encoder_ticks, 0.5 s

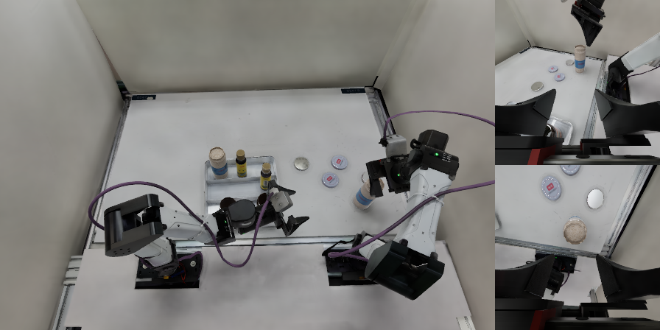R joints -29 60 64 -75 -14 -38, 168 -373 188, 39 5 -92, 19 -98 2, 86. L joints -75 85 30 54 -5 0, 126 -107 182, 35 -94 -1, -94 -35 0, 85. Camera -189 35 950, 51 1 -86, -2 -100 -2
1723,2729,2781,1192,1891,1620,86,1190,3010,2390,2668,1986,2047,85

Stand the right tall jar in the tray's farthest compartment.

1725,2729,2782,1195,1869,1619,86,1190,3010,2390,2668,1986,2047,86
